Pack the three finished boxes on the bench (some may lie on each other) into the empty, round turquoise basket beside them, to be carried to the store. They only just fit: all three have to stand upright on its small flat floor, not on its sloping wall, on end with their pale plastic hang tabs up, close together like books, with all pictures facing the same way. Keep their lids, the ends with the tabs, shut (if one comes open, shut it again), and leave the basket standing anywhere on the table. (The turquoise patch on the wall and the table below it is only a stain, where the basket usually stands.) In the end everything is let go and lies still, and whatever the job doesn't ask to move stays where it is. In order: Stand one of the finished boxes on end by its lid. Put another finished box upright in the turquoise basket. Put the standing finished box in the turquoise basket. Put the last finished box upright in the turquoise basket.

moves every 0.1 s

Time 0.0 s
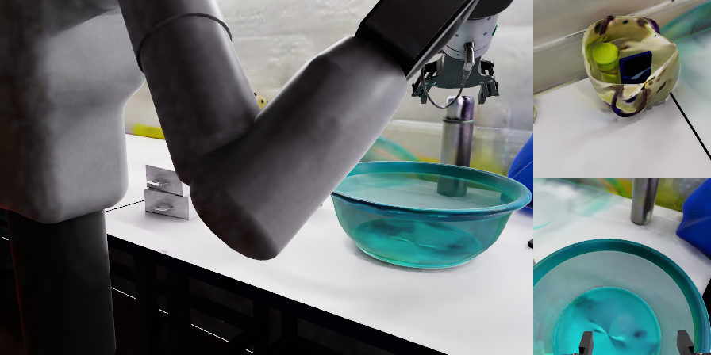C514 R569516434524556579596497472071e498523345 L430515606550581532552502414071e350478521

Re499490489
Re498479478
R501503498e498473474
R500505497e498471476
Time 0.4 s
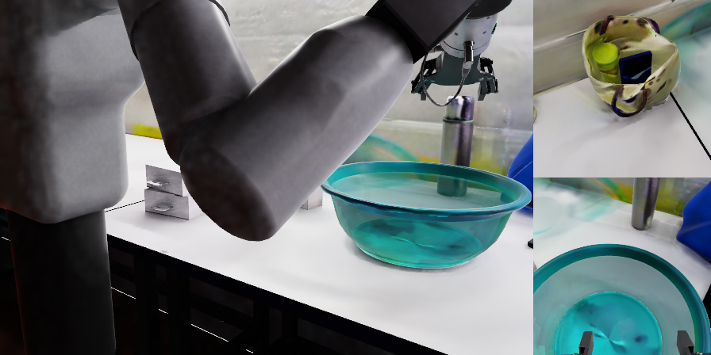C514 R569515435524555580596498472071e497517338 L430515606550581532552502414071e350478521

R500505497e498470477
R500505497e498469479
R502502498e500464479
R503503498e500459479
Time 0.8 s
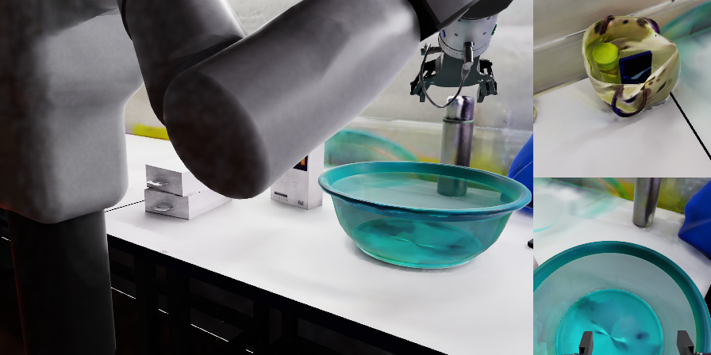C514 R569515434524556580596498473071e497506331 L430515606550581532552502414071e350478521

R502502499e500456480
R501502500e500454482
R501501502e501452484
R501500502e502456488
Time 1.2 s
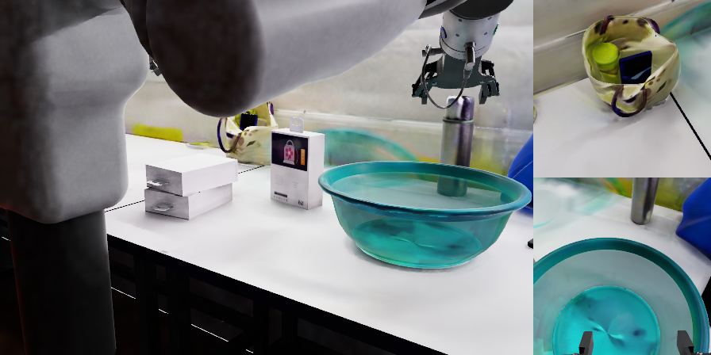C514 R569516433524557579596497473071e496494326 L430515606550581532552502414071e350478521

R500500502
R500499503
R501496504
R500497503
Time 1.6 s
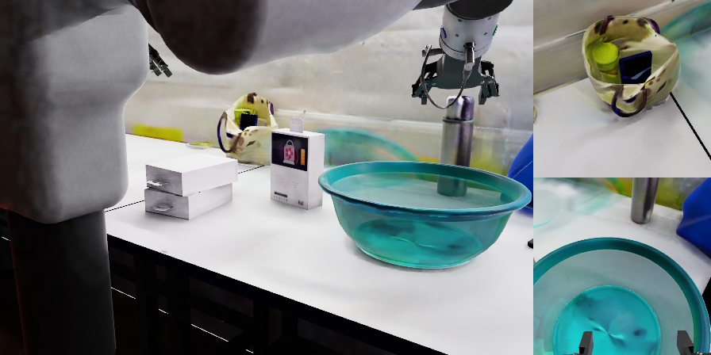C514 R569516434524557579596497473071e496489325 L430515606550581532552502414071e350478521

hold
hold
hold
hold
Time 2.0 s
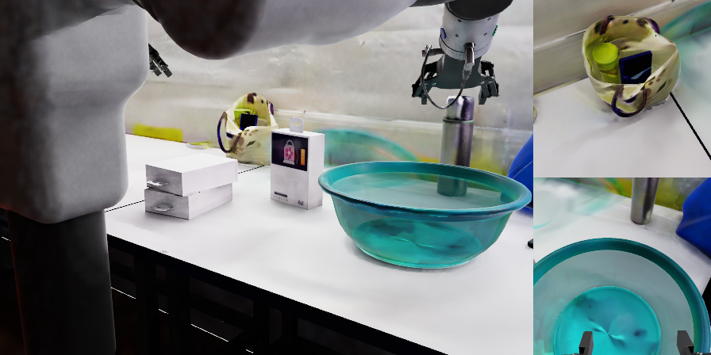C514 R569516434524556579596497472071e497488324 L430515606550581532552502414071e350478521

hold
hold
hold
R500500502e501501501
R500501505501500501500e502504502
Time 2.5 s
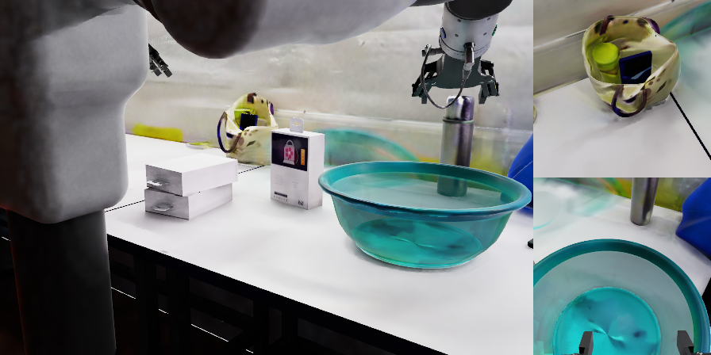C514 R569516434524556579596498472071e497488325 L430515606550581532552502414071e350478521

R498503510502501502500e504508503
R497505514504501503500e505512505
R494505520505500504500e508516507
R494505525505501505500e511519510
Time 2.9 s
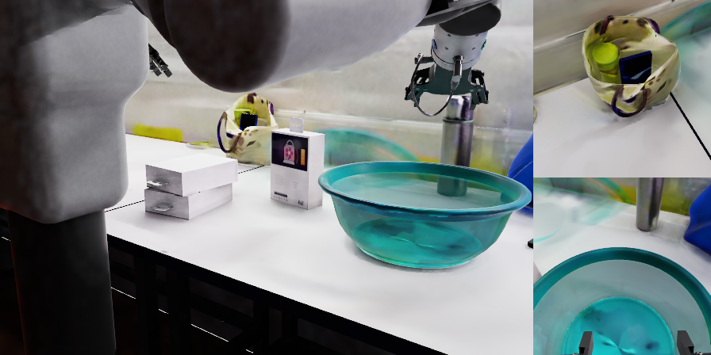C514 R568518440523553581595504471071e499493327 L430515606550581532552502414071e350478521

R491504530504500505500e513520513
R488504534504499505500e515521515
R486502538505499505500e517521517
R483501540504498504500e518519520
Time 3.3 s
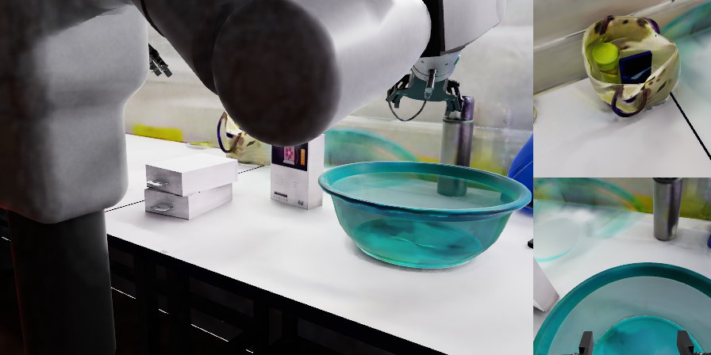C514 R563521454519551584595513471071e505501333 L430515606550581532552502414071e350478521

R480500541502496503500e520517522
R478499542501495503500e522515524
R477497541500495502500e523512525
R476496539499495500500e523509525
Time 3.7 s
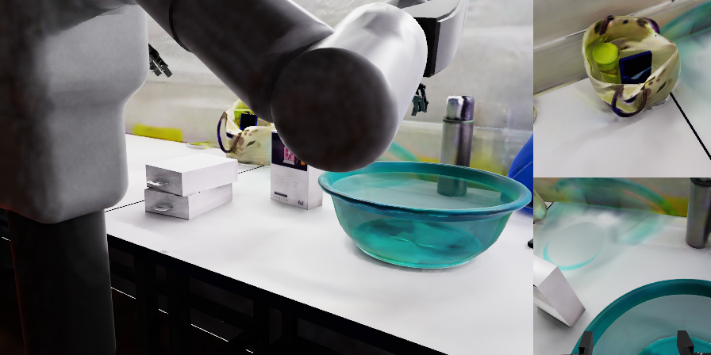C514 R554523470512552584596517476071e514506342 L430515606550581532552502414071e350478521

R476495536498495498500e522505525
R476496532497495497500e522502525
R478496527496495496500e521499524
R480496523495495495500e520496523
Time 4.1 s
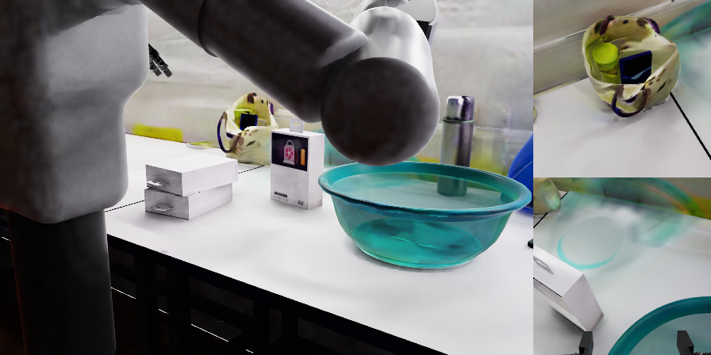C514 R545523482509557582597512481071e522507352 L430515606550581532552502414071e350478521

R483495519495495494500e519493522
R486496515494496493500e517491519
R490497512494497493500e516490517
R493496509495497493500e513490514
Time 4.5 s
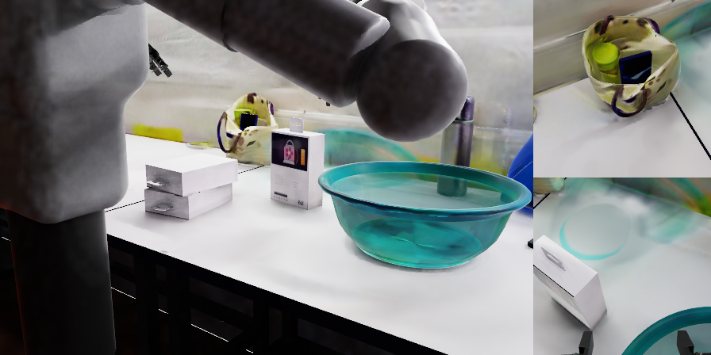C514 R540523487511564576599501485071e529504359 L430515606550581532552502414071e350478521

R496497506496498493500e511490511
R497497504496498494500e509491509
R498498502496499495500e507493508
R500497502498499496500e505494505
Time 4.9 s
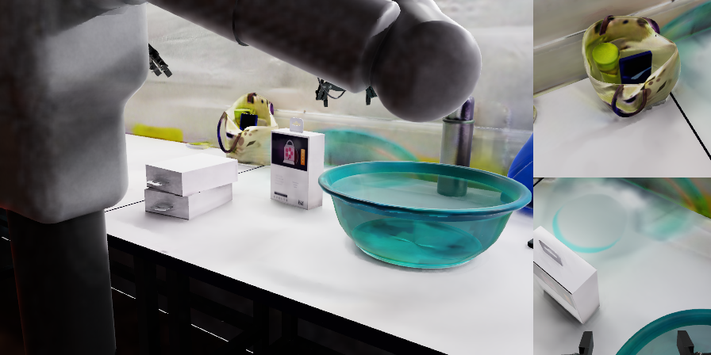C514 R539523488515567573599493487071e532500363 L430515606550581532552502414071e350478521

R499499501e503496502
Re501499501
hold
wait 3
R498501503499499499500 L502502494501504501500
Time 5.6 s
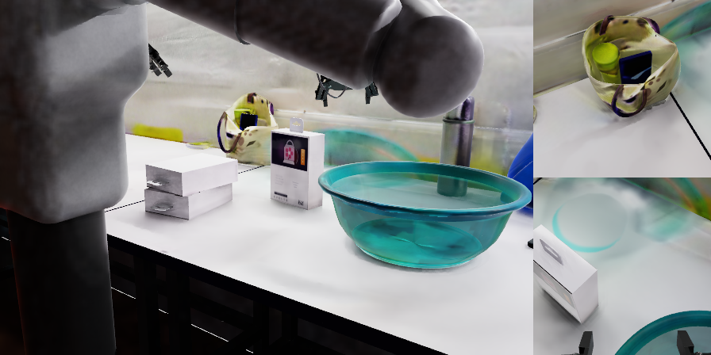C514 R539523488515567573599491488071e533499363 L430515605550581532551502414071e350478521

R498502505498497499500 L503504489502508502500
R498502507498497500500e507490506 L503504487502509502500
R500500504e506485501 L501502492502505501500
R503499502499499499500 L501503492502505502500
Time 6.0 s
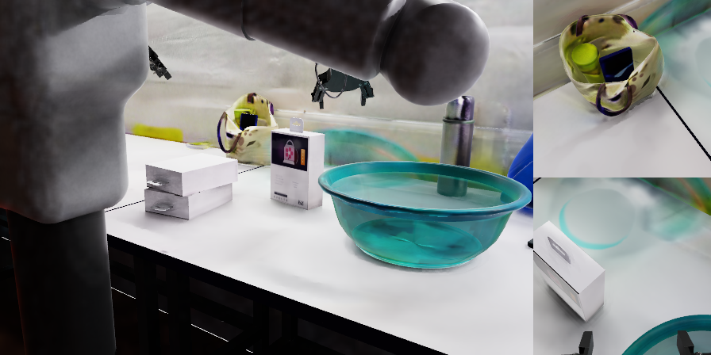C514 R537524490512569571599491492071e535497365 L431516601551581529542506409071e348478520

R502500503499498499500 L502505488502507502500
R500502504499498499500 L504505486502509502500
R499502505499497500500e505491505 L503505486502509503500
R500501504e505487502 L501503491501505502500
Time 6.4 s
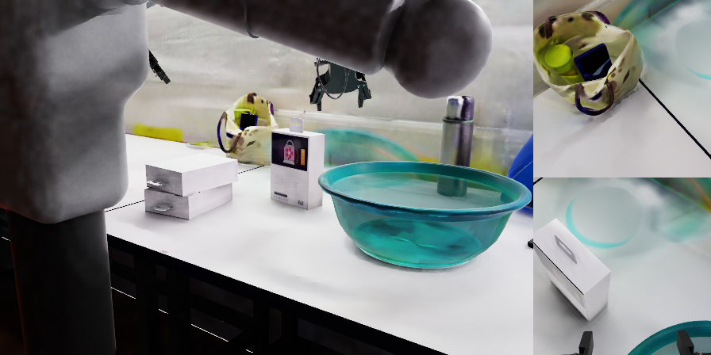C514 R537525492509570571599491496071e536496367 L433518596552582525531510405071e346477519

R503499502499499499500 L502502492502505501500
R501500503498498499500 L502503489503508502500
R500501505 L503506485502509502500
R499501506499498500500e504493506 L503505486502509502500
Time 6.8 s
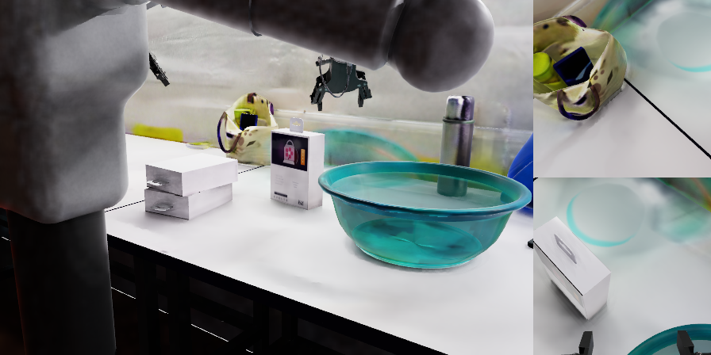C514 R536525493508572569599490499071e537495369 L434520591552582522520514403071e344477518

R500501503e504489502 L501504492501506502500
R502499502499499499500 L501503491501505502500
R501500504499498499500 L502503489502508502500
R499502505499497500500 L503504486503509502500
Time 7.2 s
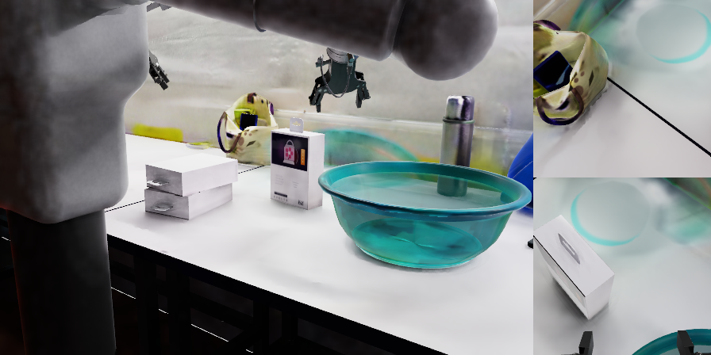C514 R536526494506573569599489502071e538492371 L435521587552583519509517402071e343477517

R499502505498498500500 L502505486503509502500
R500501503e503491503 L501504491501506502500
R499500504500498500500e504488502 L501504491501505502500
R503500503499498499500 L503503488502507502500
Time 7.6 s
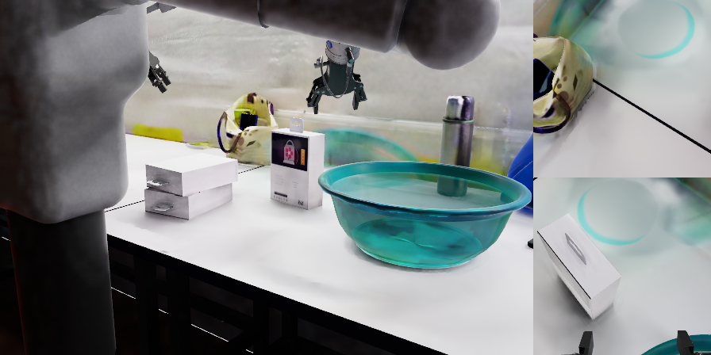C514 R535527496504574567599489506071e539490373 L436522583552584516499519402071e342476516

R502500504498498499500 L503504486502509502500
R499501505498498499500 L502505486502509502500
R499500504 L501503492501505502500
R499501503499498500500e503491503 L501503491501506502500
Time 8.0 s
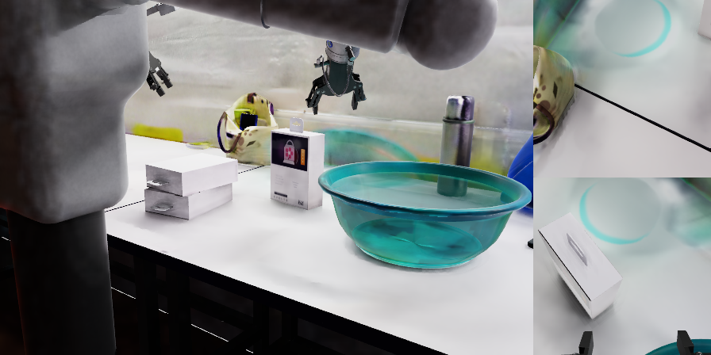C514 R534527497503575566599489509071e540490375 L436524578551585513488521403071e342476516

R500502504e503489504 L503503488502508502500e498494499
R502500504499498499500 L503504486502509502500e497494498
R500500505498497499500 L502503487503509502500
R500500503 L501502492502505501500
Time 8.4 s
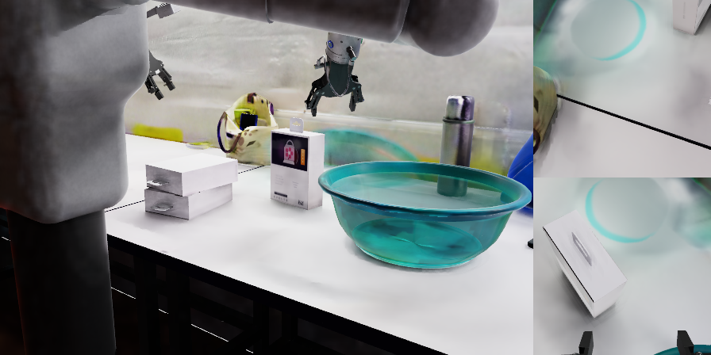C514 R534528499501577564598488513071e541487377 L438525573550586509476524406071e341475515

R500500504499499500500 L501503491501506501500
R500501504499498500500e503491506 L501504488502508502500
R498501505498497500500e503489507 L502505486502509503500
R501500504498498499500 L503504486502509503500
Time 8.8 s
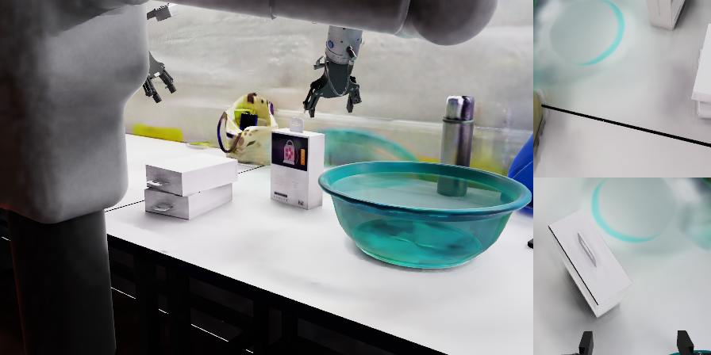C514 R533529500499579562598489516071e541485380 L438527568548587506465526410071e341475515

R501499504 L502502492501505501500
R500500503499499499500 L502502491501506501500
R499501504498498499500 L502504488502508502500
R498501505498497500500e503489509 L503505485503509502500
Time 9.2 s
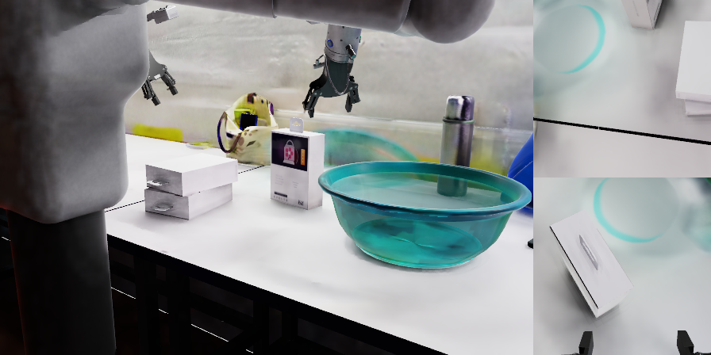C514 R532529502498580560597488519071e542484383 L439528564547588504455527415071e341475515

R499501505498497500500e503487509 L503504485502510502500
R501499505497498499500 L501504486502509503500
R500499506498498499500 L502504486502509503500
R498500506498497499500 L503504484502510502500
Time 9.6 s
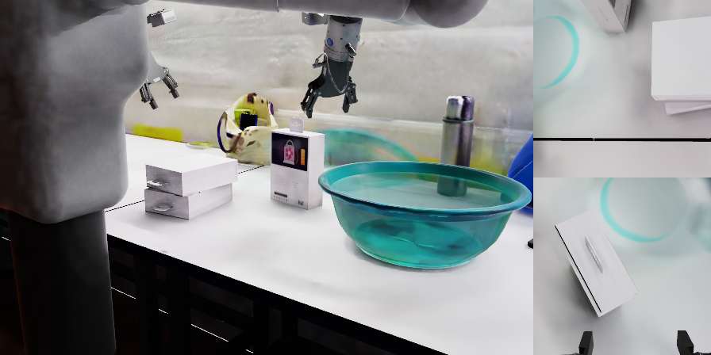C514 R532530503496582557596488524071e543481386 L440530558544590500443528423071e341475515

R499501505498497499500 L503504486502509502500e501493501
R499500505497498499500e501486510 L502505486502509502500e501493501
R499500505497498499500e501484510 L503503487503510502500
R500498507498497498500 L503503486503510502500
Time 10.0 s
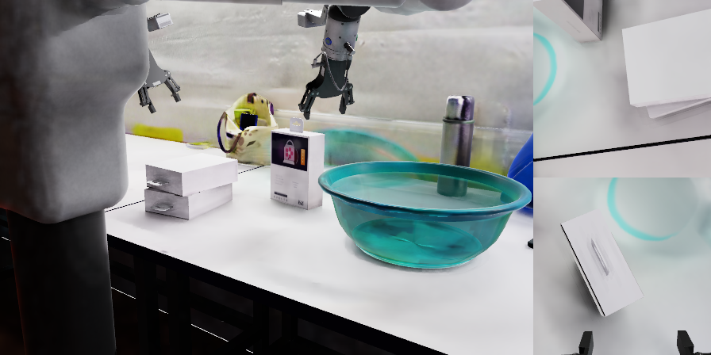C514 R531530505495585553595488528071e543477390 L441532553541591497432529432071e341473516

R500499506498497499500 L503503486502509502500
R499500505497498499500 L502504486502509503500
R499500505497498499500 L502504485502510503500
R498500506497497499500e499485511 L503504485502510502500
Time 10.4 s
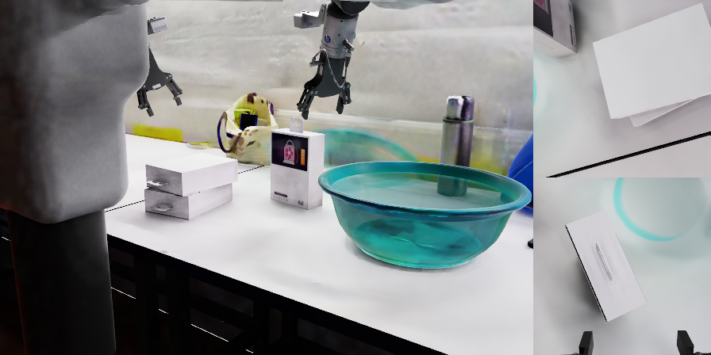C514 R529531507493587549594489533071e543475395 L442533547537593495423528443071e342473516

R499500505497498499500e499483510 L503504486503509502500
R500498505498498498500 L502504486502509502500
R499498506498497499500 L502504485502510502500e504492502
R498500505497497499500 L502504486503510503500e504491502
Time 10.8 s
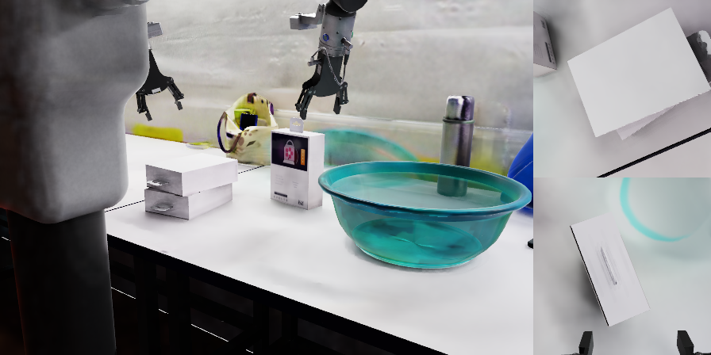C514 R529531509493589545592489537071e542470399 L442535541534594493415527455071e343472517

R499499505497498499500 L502502486503510502500
R498500505497498499500e497484513 L502503486502510502500
R499500506497498498500e496482513 L501505486502509503500
R501498506497497497500 L502504486502510502500
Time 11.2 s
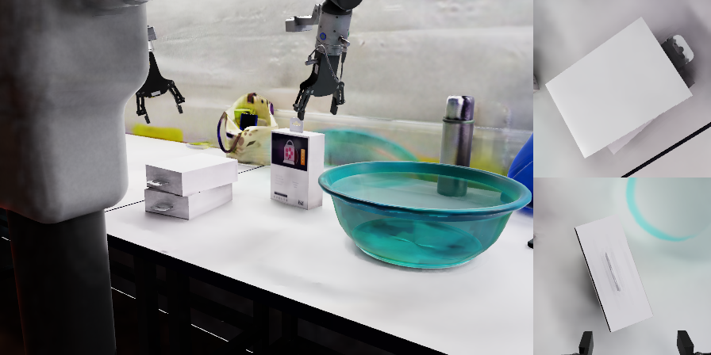C514 R527532510492591540591490541071e541465404 L443536536530595492409526468071e345470518

R499498505497497499500 L502503486502510502500
R499499505497498499500 L502504487502509503500e506491503
R499499505497498498500 L502504485502510502500e506489503
R498499505496497498500e493484514 L502503486503510502500
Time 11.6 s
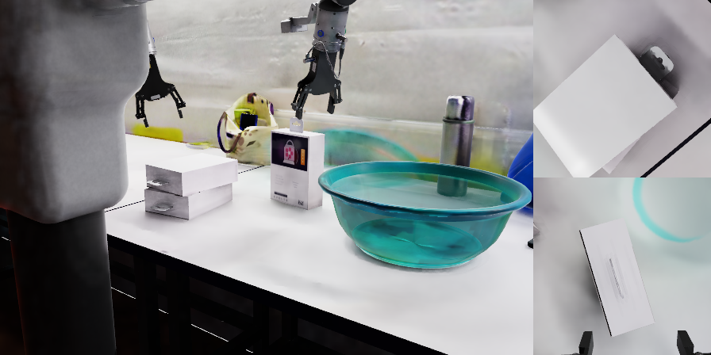C514 R526532512492593535589491545071e540462409 L444538530526596491405524482071e347468519

R499499505497498499500e493483514 L501503487503509502500
R500498506497498498500 L501503486502509502500
R499499505496497498500 L501504486502510503500
R498499506497497498500 L501504486502510503500e509489504
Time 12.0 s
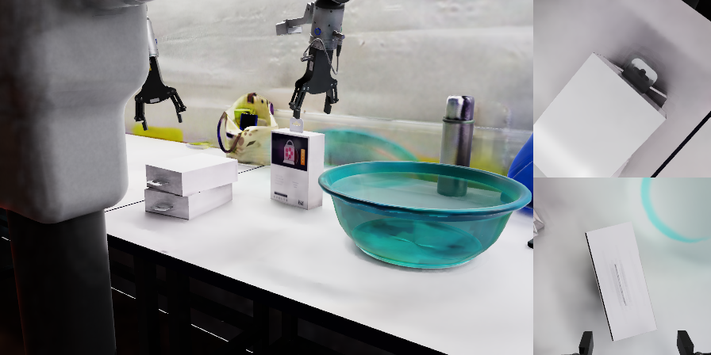C514 R525532514492595530587492549071e537457415 L444540525521597491402521495071e350467521

R499499505497498499500 L501503487502509502500e508487502
R498499505497498499500 L501502488503509502500
R499499506497497498500e489486514 L501503486503510502500
R498499505496497498500e488485515 L501504485502511502500
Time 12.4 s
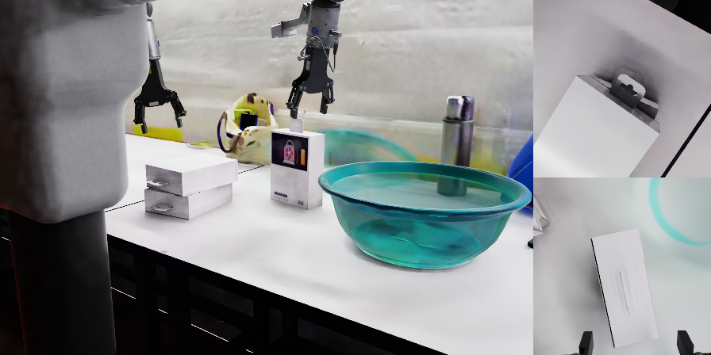C514 R523532515492597525585493553071e534453420 L445541520517598492402518510071e353463522

R500498504497498497500 L500503487502509503500e510487502
R499499505497497498500 L500503487502509503500e512484502
R498500505496497499500 L501502487503511502500
R499499506496497498500 L501503486503511502500
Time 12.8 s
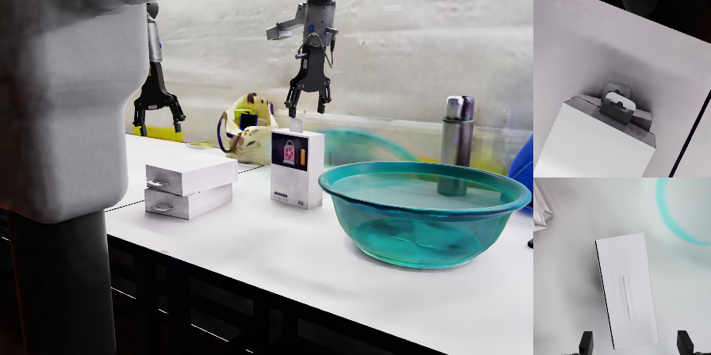C514 R522532517493598519582495557071e530451426 L445542514513599493404514524071e357459523

R499499505497497498500 L500503487502509502500
R499499505497498498500 L500503488502509503500e513484501
R498499505497498498500 L499503487502509503500e515480500
R498499505497497498500e487492513 L499502488502509502500
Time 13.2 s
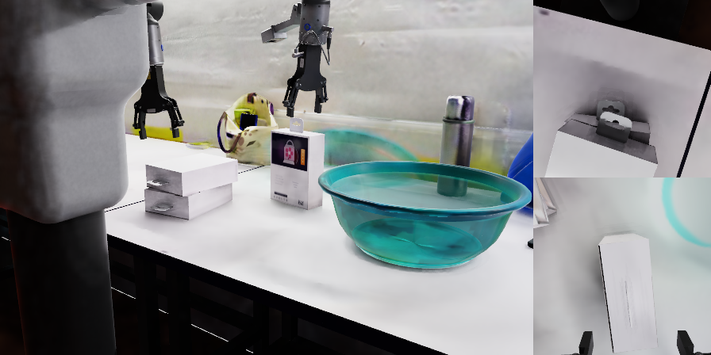C514 R521532518495599514580496560071e526449431 L445543509509599494407510536071e362454523

R498499504497497498500e487492513 L500502489502509502500
R501498503 L500502493501506502500
R500498503499499499500 L500501493501505501500e511486498
R500499503498498499500 L500502492502506501500e512484497
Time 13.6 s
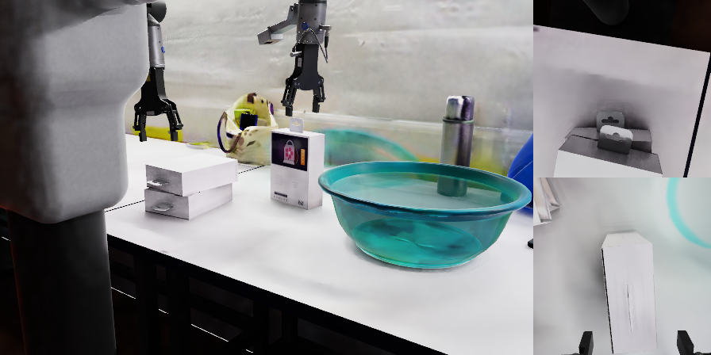C514 R520532519496599510578497563071e522448434 L445544506506600495411508545071e366451523

R499499504498498498500 L499501493502507502500
R499499503498499498500 L499501493501506502500
R499499502498499499500 L500501494501505501500
R500499503498499499500 L500501494502505501500
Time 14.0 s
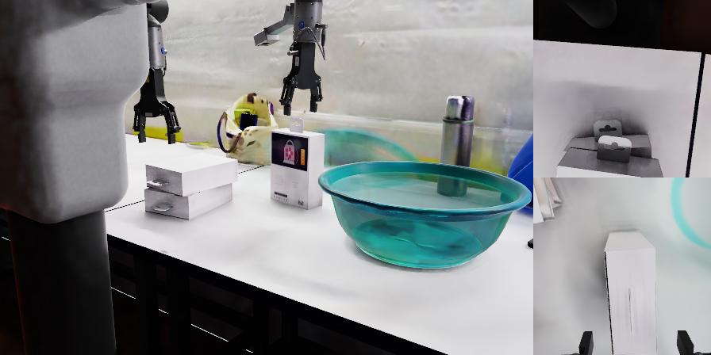C514 R519531520497600507577498564071e519447437 L445545503504600497415505552071e369448523

R500500503498498499500 L500501494501504501500e509491498
L500501495e507491498
R500501501 L499501497501503501500
R500500501499499499500 L499501496501503501500
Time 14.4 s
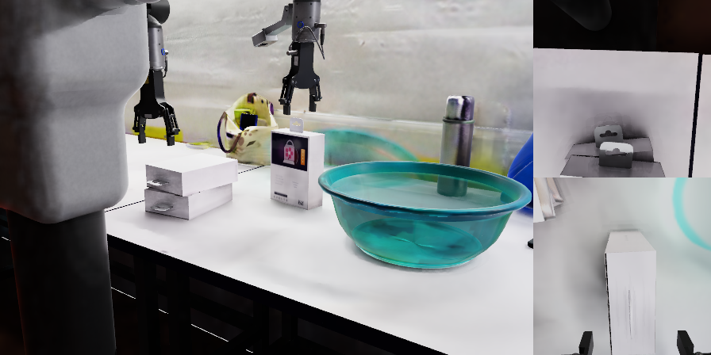C514 R519531521498600505575498566071e518448439 L445545501503600498417504555071e372446523

R499500501 L500501496501503501500
R499500502499499499500 L500500496501504501500
R500500502498499499500 L500500495501504501500
L500501495501503501500
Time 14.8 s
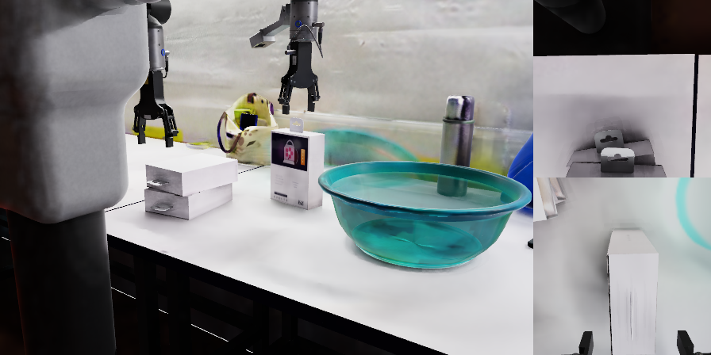C514 R518531521499600503574499567071e516448441 L445545500501600499419502559071e374445523

R500500502499499499500 L500501496501503500500
R500500501 L500501496501504501500
R499500502498499499500 L500501495500504501500e507494498
L500501495500503501500
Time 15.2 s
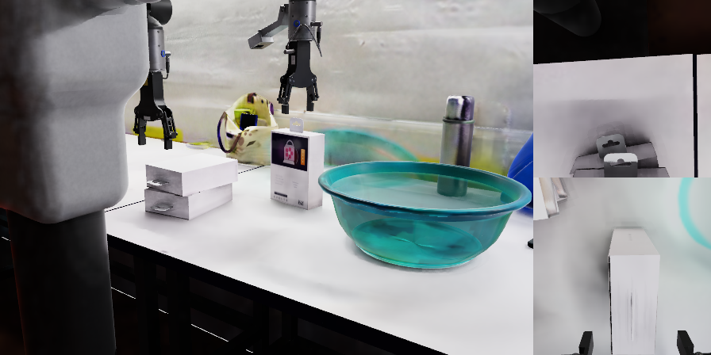C514 R518531521500600501573500568071e514448443 L445546498500600500422501563071e376444523

R499501502499499499500 L499501497501502501500
L499500498
hold
hold
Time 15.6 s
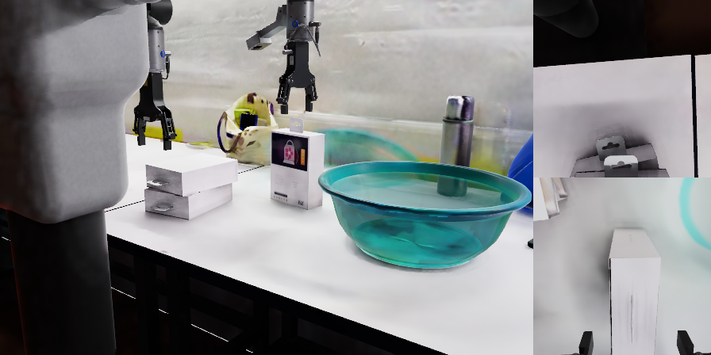C514 R518531522501600500573500569071e513448444 L445546497500600500423500564071e377443522

hold
R501503500 L500506499
R501507500 L500512498
R501509501 L499516496
R500510500 L499516496
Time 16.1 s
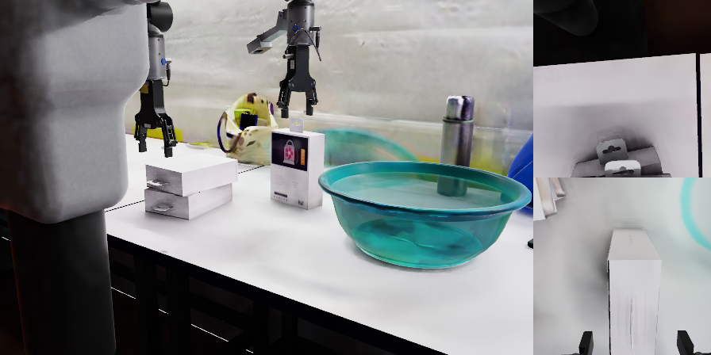C514 R518534522501600500573499569071e513450444 L445550497500600501423500564071e379445523

R500508501 L499513496
R499509500 L499513497
R500509501 L499513498e502513505
R499510500 L499513499e501514505
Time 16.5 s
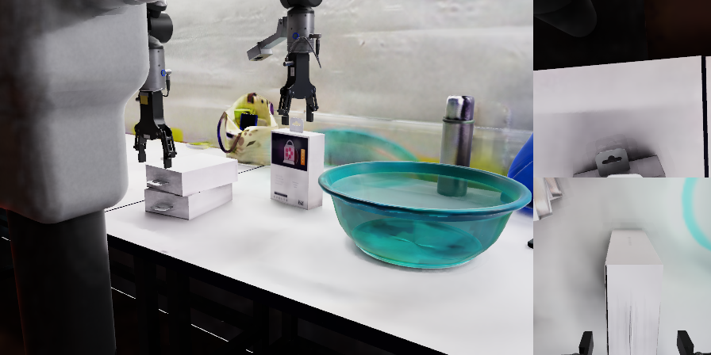C514 R518538522501600500573499569071e514451445 L445555496500600501424499565071e381448525

R499509500 L500512498
R499508500 L501511499
R499507500 L500510499
R499505500e504507499 L500508499
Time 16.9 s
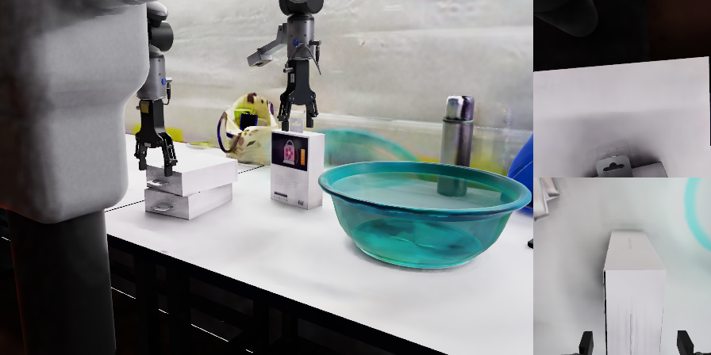C514 R518541522502600500573499569071e514453445 L445559496500600500423500564071e382451526

R499505500e504507499 L499507499e499510503
R497505500 L500507500e498511503
R499505500 L500507500
R500504501 L500506500
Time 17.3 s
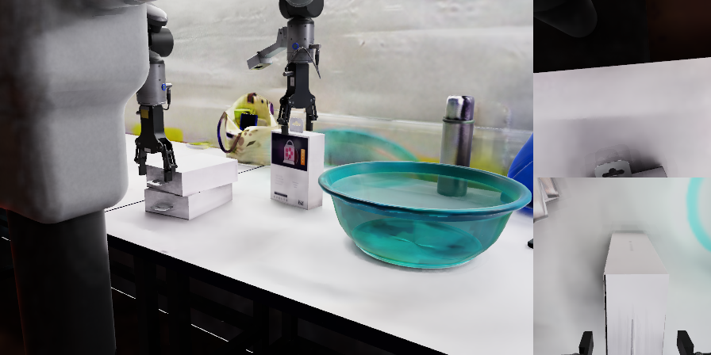C514 R518543522501600500573500569071e515455445 L445562495500600500424499564071e383454527

R500504501 L500506500
R500503501 L500506500
R499503501 L500505500
R499503501 L500505500
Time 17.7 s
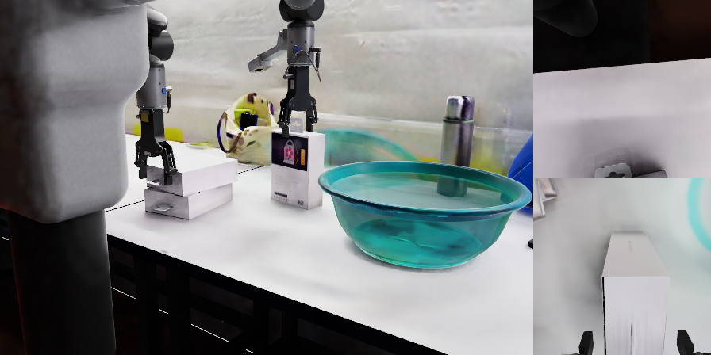C514 R518544522501600500573500568071e515456445 L445563495500600500423500564071e383455527

R499503500 L500505500e498508502
R499503501 L500505500e498509502
R499503501 L501505500
R499503501 L501505501
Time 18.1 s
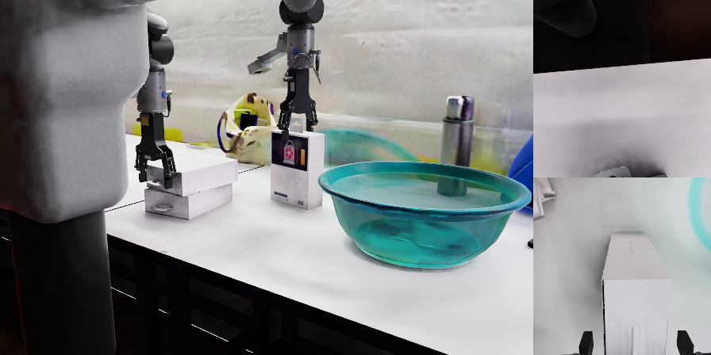C514 R518545522501600500573500568071e515457445 L445565495500600500423499564071e383457528

R499502501 L500505500
R499503501 L500505500
R499503501 L500505500
R499502501 L500503500
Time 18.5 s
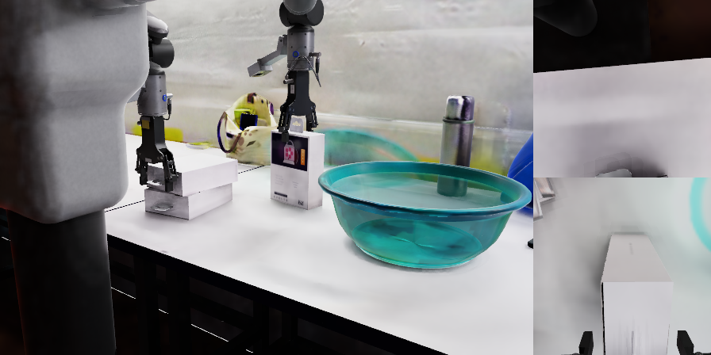C514 R518546522501600500573500568071e515457445 L445567495500600500423500564071e384458528

hold
hold
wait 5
L500500500500500500460
L500500500500500500460
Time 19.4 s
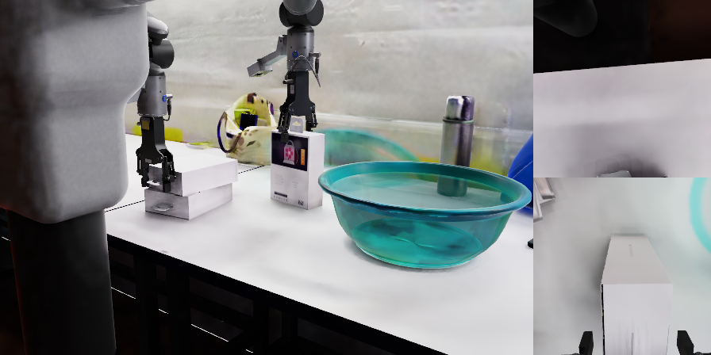C514 R518546522501600500573500569071e515457445 L445567495500600500423500564048e384458528

L500500500500500500460
L500500500500500500461
L500500500500500500461
L500500500500500500461
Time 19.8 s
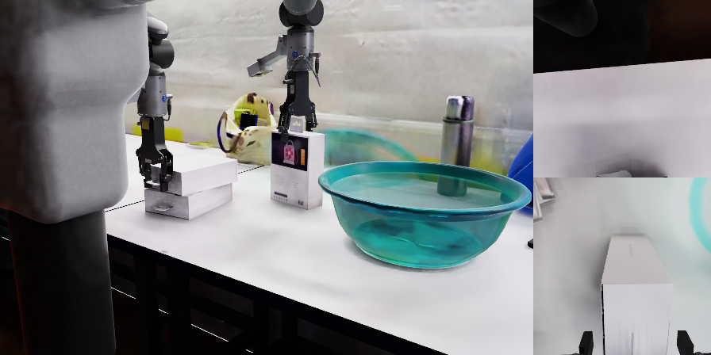C514 R518546522501600500573500569071e515457445 L445567495500600500423500564040e384458528

L506495495497495502490
L512489489494490504490
L520483487493488504490
L522481484492486504490
